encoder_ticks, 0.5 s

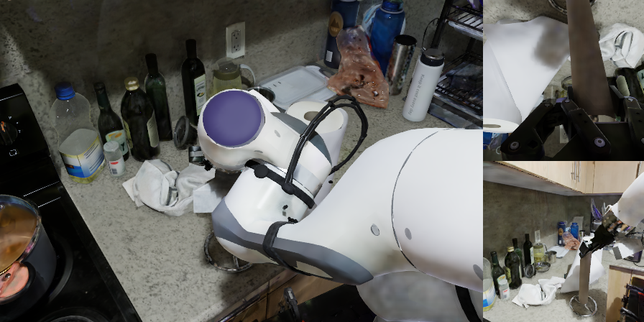R joints -10 -47 49 -169 4 157 54, 387 141 279, 58 -23 -79, 38 92 1, 47. Camera -165 379 846, 66 -32 -69, -44 -90 0
1935,1510,2605,126,2094,3840,2658,47

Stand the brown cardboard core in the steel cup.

1994,1392,2444,269,2073,3578,2539,7
